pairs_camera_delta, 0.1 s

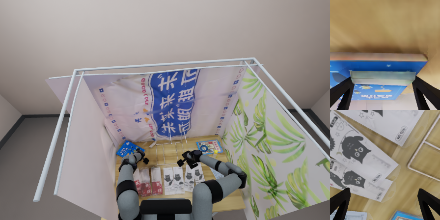R 194 429 1243, 1 69 72, -47 -64 61, 89. L -266 427 1371, -39 47 79, -42 67 -61, 75. Camera 1316, -3 -68 -74

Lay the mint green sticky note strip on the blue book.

R: position x=+6 y=+5 z=+0 rotation rx=-0.7 ry=-5.7 rz=-7.5 grip=+1 | L: position x=+0 y=+0 z=+0 grip=-5
